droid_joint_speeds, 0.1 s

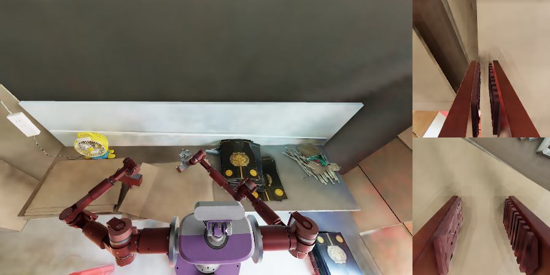R joints 155 -114 -130 -47 25 80 8, 558 195 61, 38 32 -87, 65 -76 0, 31. L joints 32 30 -28 -108 -71 109 -31, 375 564 88, -13 23 -96, -21 -96 -20, 6. Camera -93 57 1224, 63 -4 -78, -2 -100 3

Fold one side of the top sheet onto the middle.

[-0.01, 0.01, 0.00, -0.01, 0.00, -0.01, 0.00, 0.67, 0.01, -0.02, -0.01, 0.00, 0.00, -0.01, 0.01, 1.00]
